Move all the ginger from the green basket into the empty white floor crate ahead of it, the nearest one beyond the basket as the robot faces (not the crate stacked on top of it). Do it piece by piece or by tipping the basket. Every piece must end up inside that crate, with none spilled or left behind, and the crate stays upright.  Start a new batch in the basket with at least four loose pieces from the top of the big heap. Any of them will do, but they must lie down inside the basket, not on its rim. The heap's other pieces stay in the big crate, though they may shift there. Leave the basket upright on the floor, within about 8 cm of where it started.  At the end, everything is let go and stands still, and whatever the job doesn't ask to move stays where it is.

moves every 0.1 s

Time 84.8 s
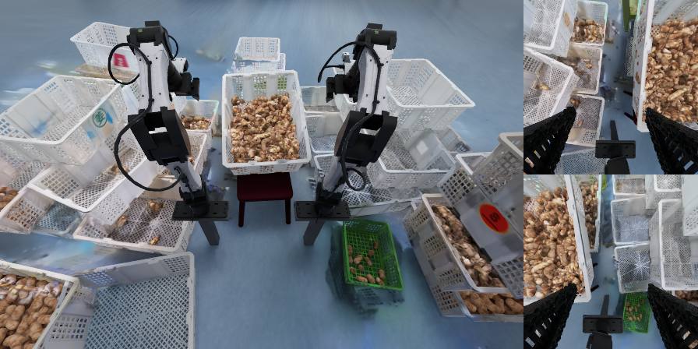C551 R568611419499589546600501499094 L431611419501589547600498502094

R508510492498503501460
R516521485495506502460
R523528479494509502473
R516514484499505501494
R514511485501504501500
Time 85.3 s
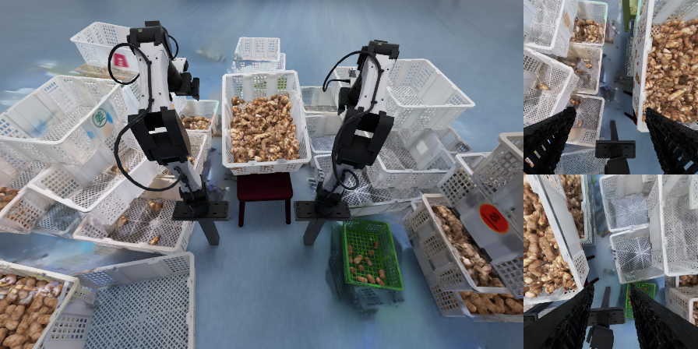C551 R575621414501593536599504489049 L431611419501589547600498502094

R515513485501505501500
R518522481499507503500
R512515487501504503500
R511515488502504502500
R512516488502504502500
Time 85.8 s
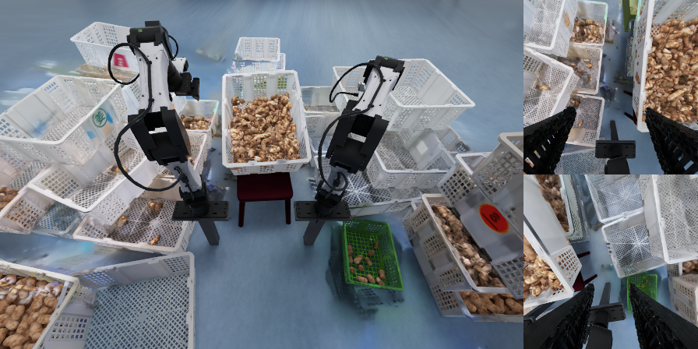C551 R582630407502595531597505478049 L431611419501589547600498502094

R516522483501506503500
R512515489501504502500
R512516489502504502500
R513517488502505502500
R517524482501507503500
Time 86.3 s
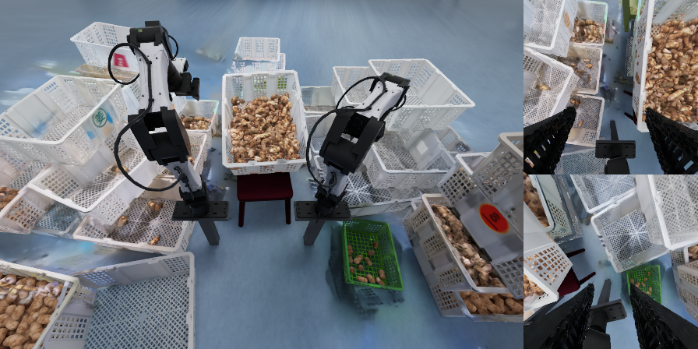C551 R589640399502596526594507467049 L431611419501589547600498502094

R511516488502504502500
R510515489502503501500
R512517488502504501500
R516524482501507502500
R511517487502505502500
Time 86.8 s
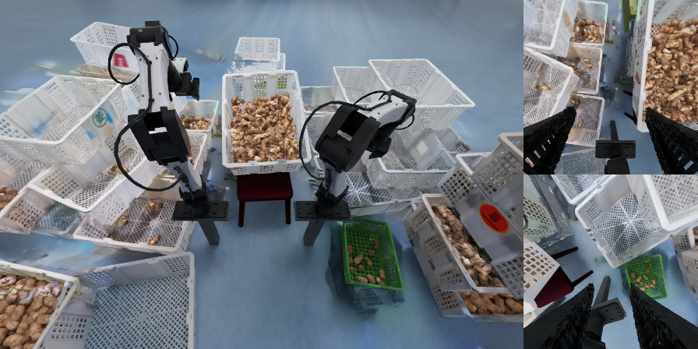C551 R595651391502598521589508455049 L431611419501589547600498502094

R511517488502504501500
R512520486502505502500
R514527480501507503500
R510520487501505502500
R510520487501504502500
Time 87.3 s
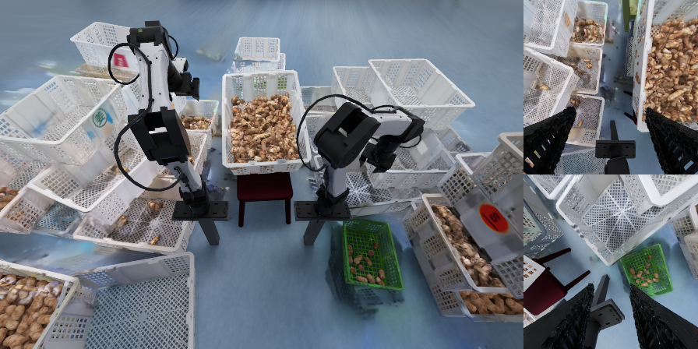C551 R601661382502598519583509444049 L431611419501589547600498502094

R511522484501505502500
R513529477500508503500
R508522484501505503500
R508521484501504502500
R509522481501505501500
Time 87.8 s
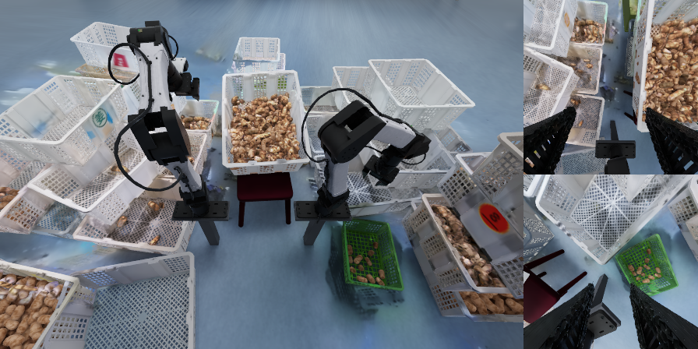C551 R605670374501599517577510436049 L431611419501589547600498502094

R509529475500507502500
R505521482500504502500
R506521482500504501500
R506522479499505500500
R505529471498508502500
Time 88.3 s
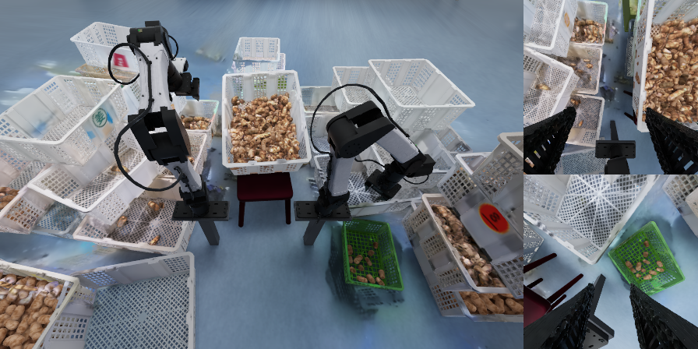C551 R607681364501599515567511427049 L431611419501589547600498502094

R503522479498505502500
R503522478498505501500
R503524475498505500500
R501530468497508501500
R500522476498505501500
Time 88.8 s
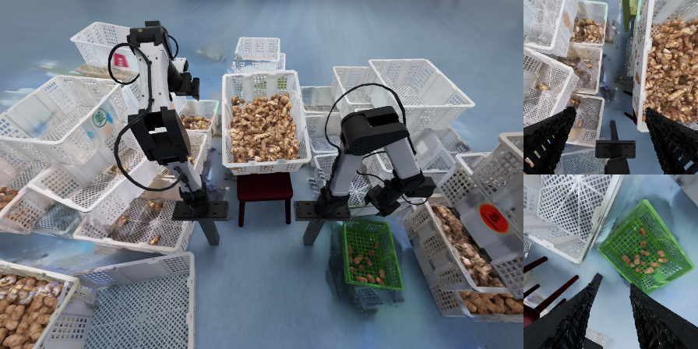C551 R608691353500599512558510419049 L431611419501589547600498502094

R501521477497504500500
R502523475497505500500
R498530469496507501500
R497523477497505502500
R498523477497504500500
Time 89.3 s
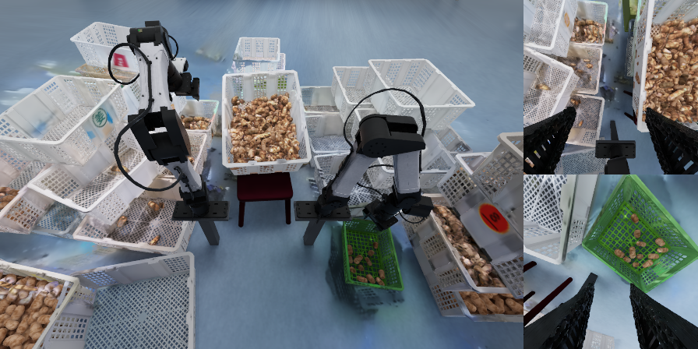C551 R607700344499600509549508413049 L431611419501589547600498502094

R499525475496505500500
R495531469496507501500
R495524477497505501500
R497524478496504500500
R497524479496504499500
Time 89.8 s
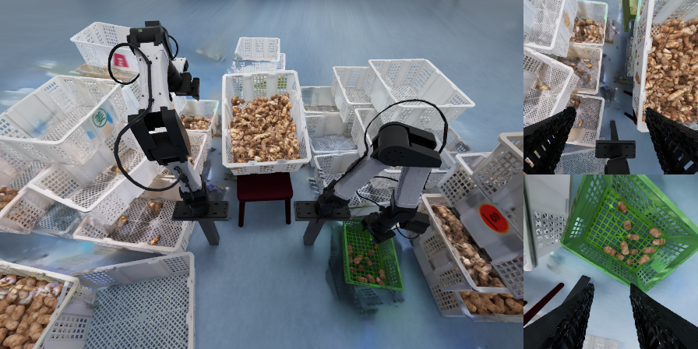C551 R607711335500600505540505409049 L431611419501589547600498502094

R493527478496505501500
R492525480496504501500
R497516486497502500500
R498514491
R497513494
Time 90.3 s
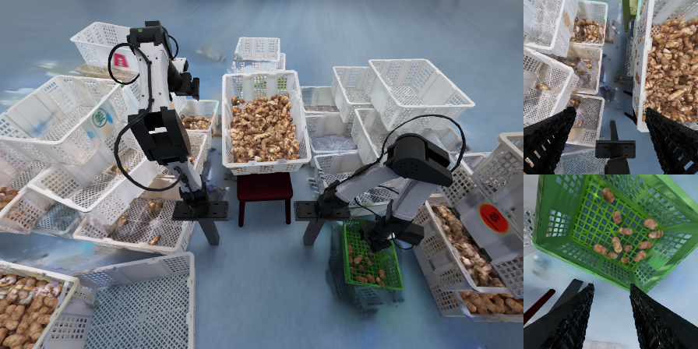C551 R605718329501600501535501406049 L431611419501589547600498502094

R494515496499500502500
R493513497
R494511498
R494510498
R493511498500501502500
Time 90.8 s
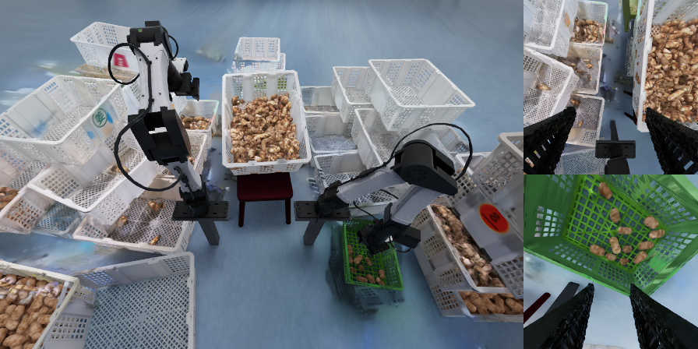C551 R605723328501600500535500406049 L431611419501589547600498502094

R492511498
R493508498
R493505499
R493503500
R492502501501500503500
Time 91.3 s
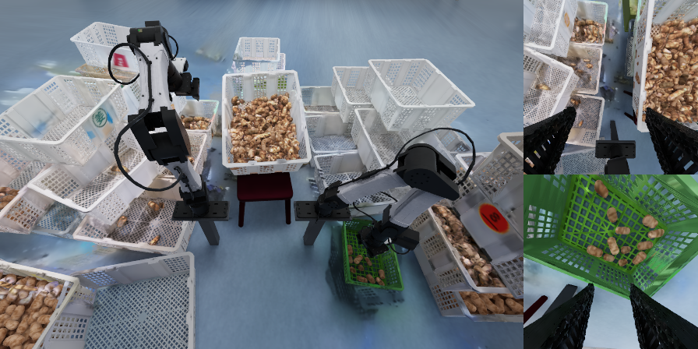C551 R606725327502600499534498406049 L431611419501589547600498502094

R491502502501500504500
R491502502501500504500
R492502502501500504500
R492502502502499503500
R494501502502500503500
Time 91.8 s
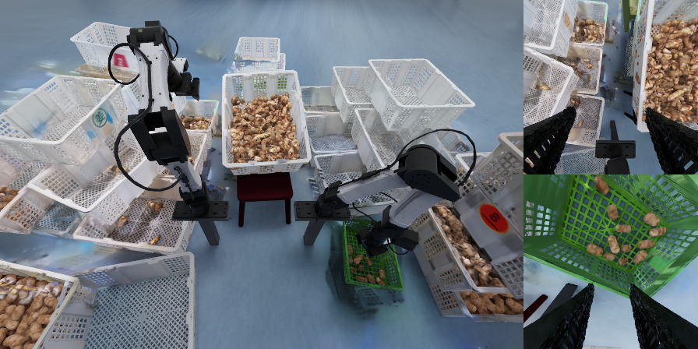C551 R605725326501600499534499406049 L431611419501589547600498502094

R495500503
R496500503
R498500503
hold
hold
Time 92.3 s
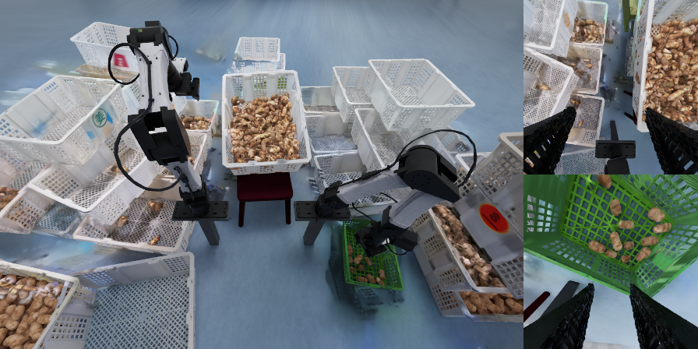C551 R603725327498600500534501406049 L431611419501589547600498502094

hold
R502500499
R502500499
R503500499
R503499499
R503499499
hold
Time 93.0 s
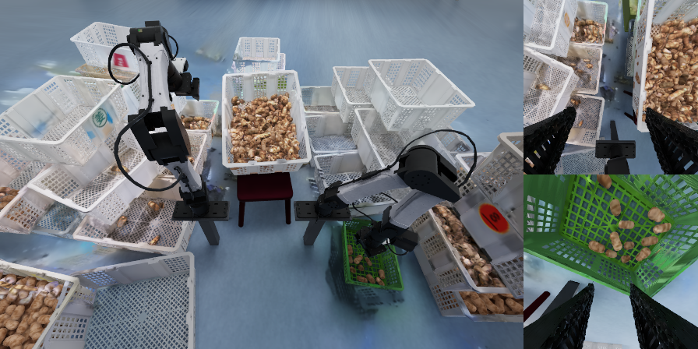C551 R603725327498600500534501406049 L431611419501589547600498502094

hold
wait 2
R507511500499494499500
R513522500499488499500
R518528500499483498500
R525527499498479495500
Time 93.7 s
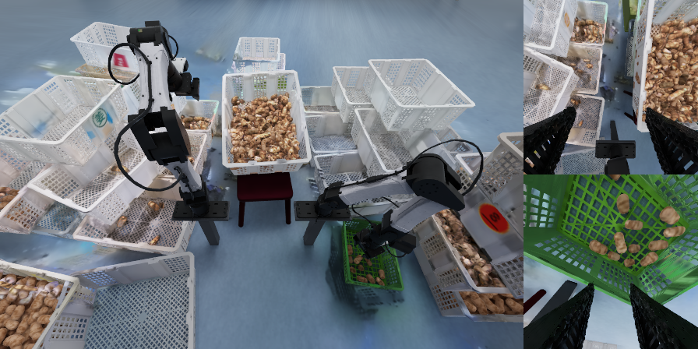C551 R604732328494600502541504409049 L431611419501589547600498502094

R530526497497478493500
R531528497497477492500
R525529498497481493500
R520527499497485494500
R516523499497489494500
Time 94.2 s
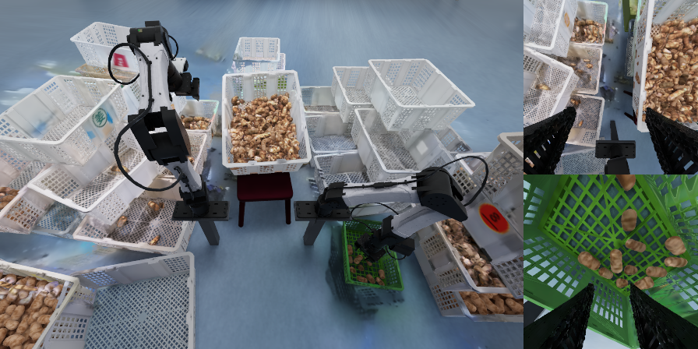C551 R610743328496600501559503420049 L431611419501589547600498502094

R515519498497491494500
R514514498498493494500
R512511498498494495500
R511510498498496495500
R509510499498496496500
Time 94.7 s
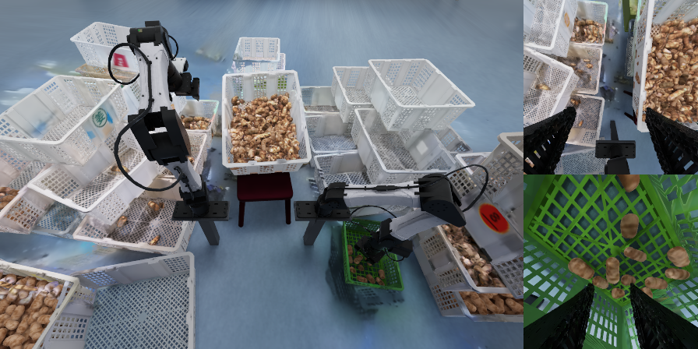C551 R612748328498600500563501422049 L431611419501589547600498502094

R507511500498497496500
R507511500498497496500
R507509499498497496500
R508506499498497496500
R508503499498497496500
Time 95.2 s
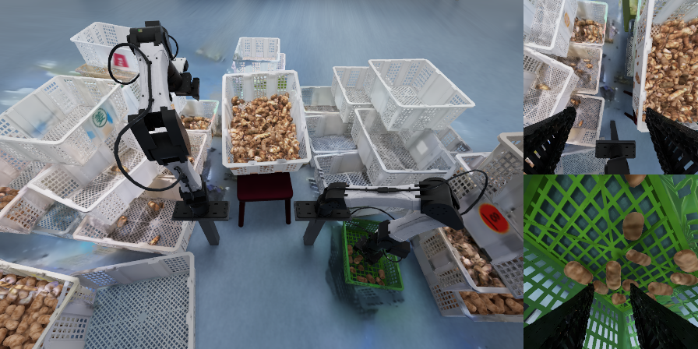C551 R612751328498600500564501423049 L431611419501589547600498502094

R508502499498498496500
R506502499499498497500
R506502499499498497500
R505502500499498498500
R503501500
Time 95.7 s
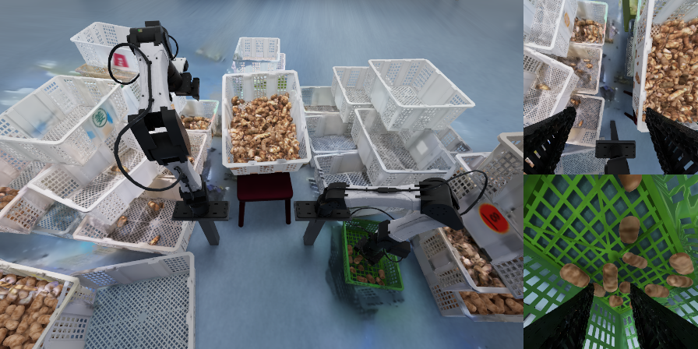C551 R613752328501600499565499424049 L431611419501589547600498502094

R502500500
hold
hold
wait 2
R501508499500499500500
R504514497500498500500
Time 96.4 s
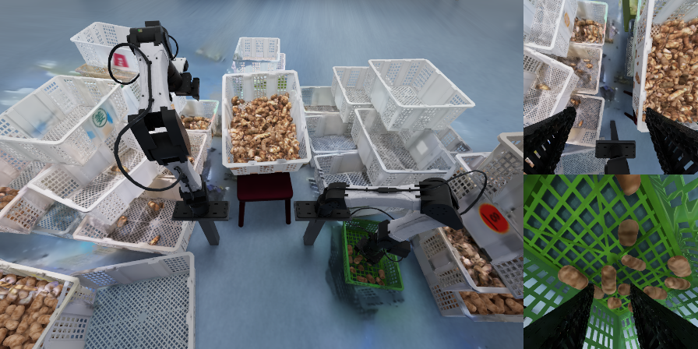C551 R614753327501600499566498425049 L431611419501589547600498502094

R505517497
R505515496500498500500
R505511496
R504509497500498500500
R501506498
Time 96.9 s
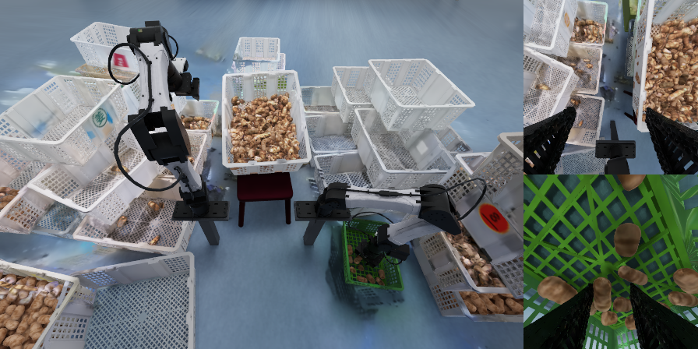C551 R616758327501600499568498427049 L431611419501589547600498502094

R497504500
R495505501501501502500
R492505502501502502500
R492504503501502502500
R494502502
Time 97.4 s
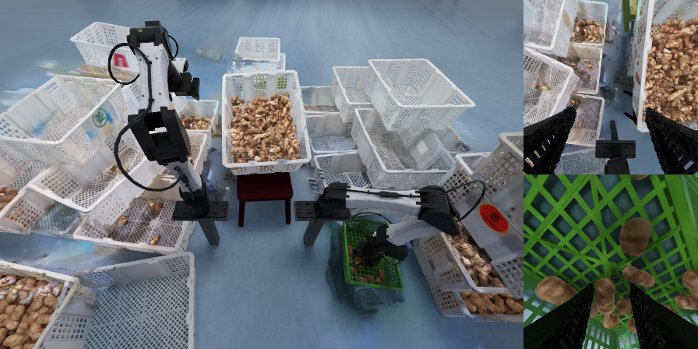C551 R614760327500600499568499427049 L431611419501589547600498502094

R496501501
R496501501
R496501501
R496501501
R497500501
R498500501
hold
R499500500501502500495
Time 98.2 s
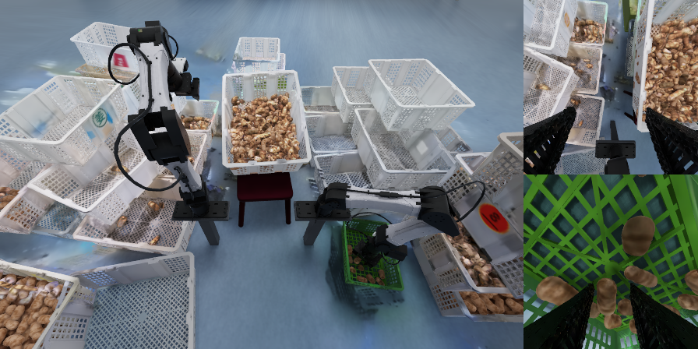C551 R614760327499600499568500427049 L431611419501589547600498502094

R499500500501501500495
R499500501501501500492
R500500501501500500492
R500500501501500500492
R500500501501500500492
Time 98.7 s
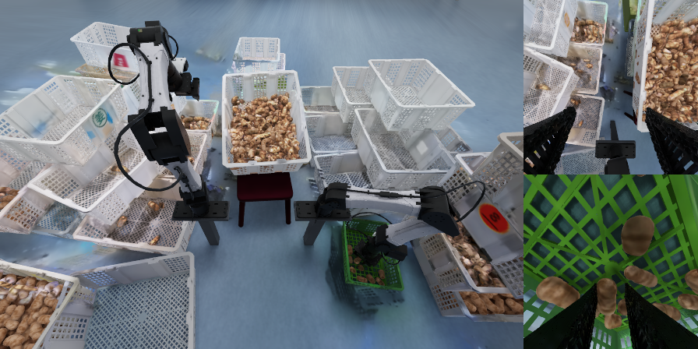C551 R614760327499600499568500426034 L431611419501589547600498502094

R499500502501500500492
R499500502501500500492
R500500501501500500492
R501500501500500500492
R500500501500500500492
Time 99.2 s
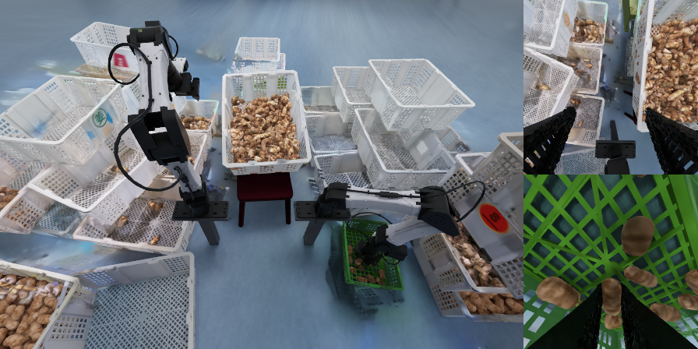C551 R614760327500600499568500426023 L431611419501589547600498502094

R499500501500500501495
R499500500500500500495
R500500500500500500506
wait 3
R501489500
R502478500
R502455505501500500500
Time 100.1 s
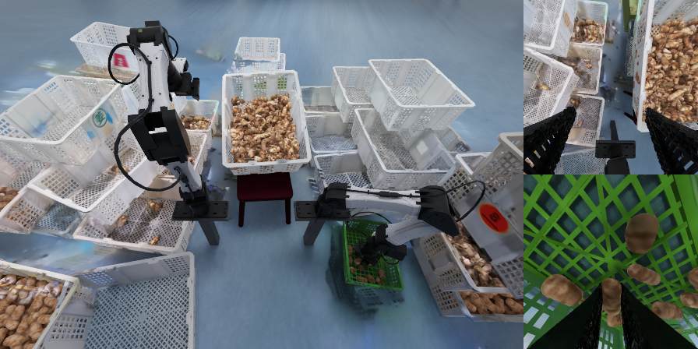C551 R612758328498600500567501426023 L431611419501589546600498502094

R505434508
R505425517501501499500
R499427528501502500500
R484437542503502503500
R472445550504503505500
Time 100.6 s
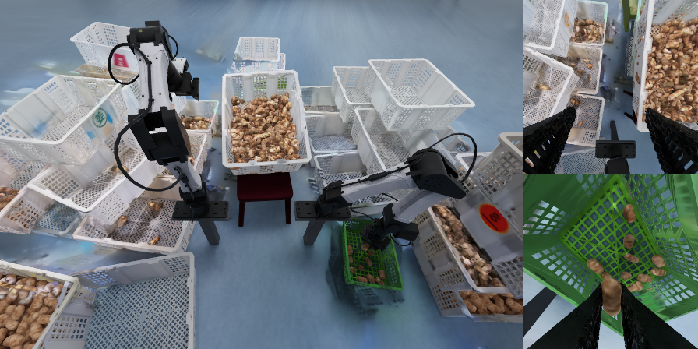C551 R614734335502600500568498426023 L431611419501589546600498502094

R472457548503504505500
R476466543502504504500
R482472538501505503500
R486479527501505502500
R488480528500504501500
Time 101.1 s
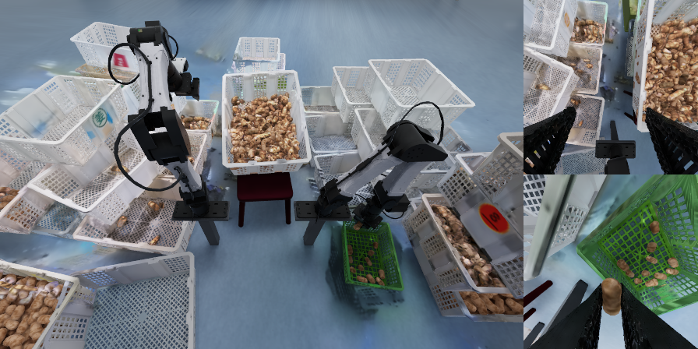C551 R605721353499600502568502427023 L431611419501589546600498502094

R489480532500503500500
R489478539
R492482529500502499500
R493485529500504498500
R494487532500503497500
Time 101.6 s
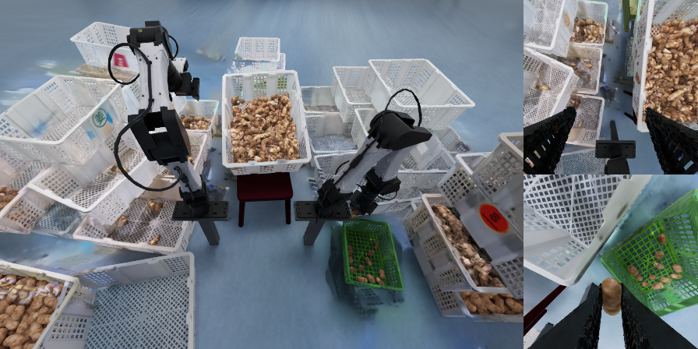C551 R603716366500600503569502428023 L431611419501589546600498502094

R495486540500502496500
R499488530500502495500
R505491530501505494500
R511495535502506491500
R515497544504505489500
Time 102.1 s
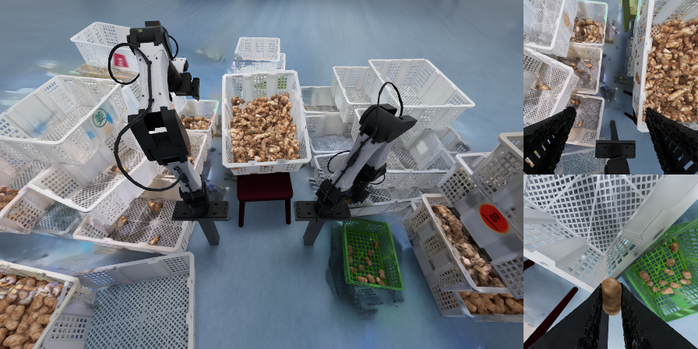C551 R598715380502600504570502429023 L431611419501589546600498502094

R517498537503504489500
R522505535505507488500
R526511537506508486500
R528517543507508485500
R528511538507507485500
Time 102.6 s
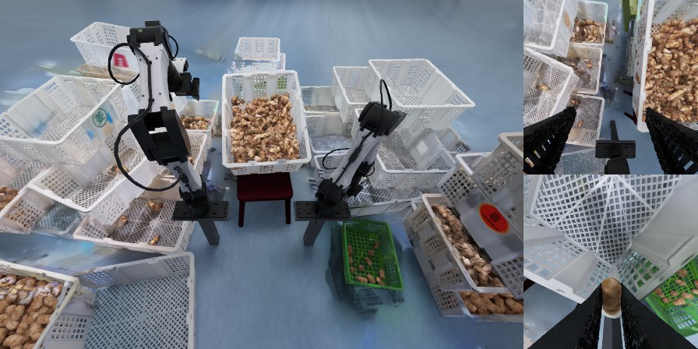C551 R598720390506600506568501426023 L431611419501589546600498502094

R532514537509508484500
R533518536511509484500
R533526538511510484500
R530518534510508485500
R532518533510507484500
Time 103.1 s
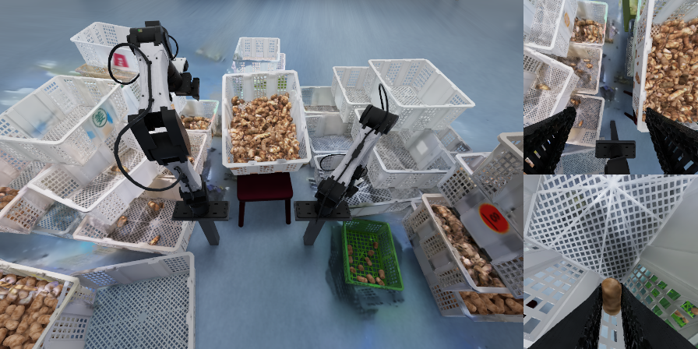C551 R602733398514598511560500420023 L431611419501589546600498502094

R532521531510507485500
R530529528509508486500
R526522524508506487500
R525516523507505488500
R525512522506504489500
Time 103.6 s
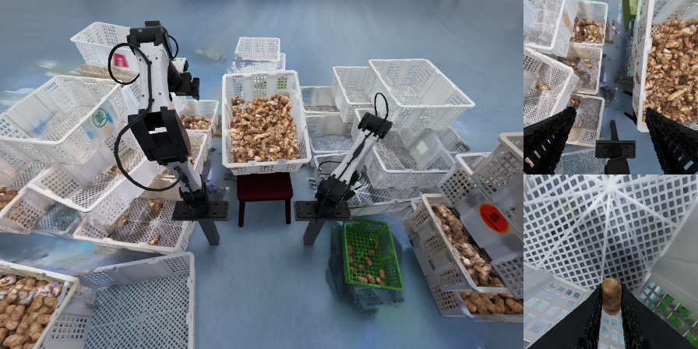C551 R605746402520597514555501416023 L431611419501589546600498502094

R524512520505503490500
R520511515504502491500
R517507512503502492500
R517504512502501492500
R518503512502501492500
